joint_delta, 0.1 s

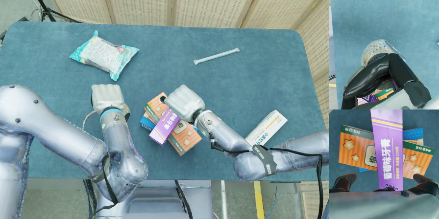R joints 72 -66 6 -124 -26 57 -60, 376 -68 170, -1 0 -100, 61 79 0, 96, tips -12 75 130, -25 160 133, -25 77 86, -40 78 73, -56 70 69. L joints -92 -88 -34 -116 -41 115 62, 371 136 197, 0 0 -100, 99 12 0, 64, tips 10 81 125, 26 137 143, 32 71 98, 44 75 81, 57 70 67. Camera 145 -2 822, 35 -3 -94, 1 -100 4

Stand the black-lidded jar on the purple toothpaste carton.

R465540497520501485531506t500500500i500500500 L379506434616414488561454t500500500
